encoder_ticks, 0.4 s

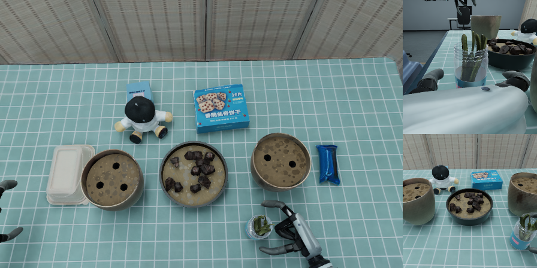R joints 11 -100 -3 -68 -94 75 63, 282 -180 60, 12 98 -14, 99 -12 0, 99, tips -1 78 142, -7 168 142, -13 84 77, -31 89 70, -47 89 61. L joints -7 -65 -4 -90 87 83 7, 334 414 173, 46 -36 -81, 88 4 48, 96, tips -1 70 144, 10 156 152, 17 85 87, 30 82 75, 47 84 65. Camera 220 -23 861, 39 0 -92, -3 -100 -1
2168,915,2016,1279,978,2900,2761,99,-1,78,142,-7,168,142,-13,84,77,-31,89,70,-47,89,61,1974,1306,2005,1021,3040,2988,2126,96,-1,70,144,10,156,152,17,85,87,30,82,75,47,84,65

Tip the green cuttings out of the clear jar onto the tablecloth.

2170,915,2018,1270,982,2895,2760,33,0,95,131,-8,145,145,-13,84,77,-31,89,70,-47,89,61,1974,1306,2005,1021,3040,2988,2126,95,-1,70,144,10,156,152,17,85,87,30,82,75,47,84,65
